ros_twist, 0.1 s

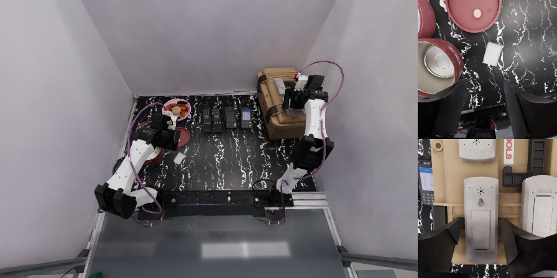R 448 -408 233, 68 4 -73, 6 -100 0, 61. L 239 228 181, 48 -12 -87, -26 -96 -1, 60. Camera -179 32 952, 50 0 -86, -1 -100 0

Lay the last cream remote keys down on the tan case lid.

right_twist: {linear: {x: 0.000, y: 0.000, z: 0.000}, angular: {x: 0.00, y: 0.00, z: 0.00}}
right_gripper: {position: 0.061}
left_twist: {linear: {x: 0.000, y: 0.000, z: 0.000}, angular: {x: 0.00, y: 0.00, z: 0.00}}
left_gripper: {position: 0.060}
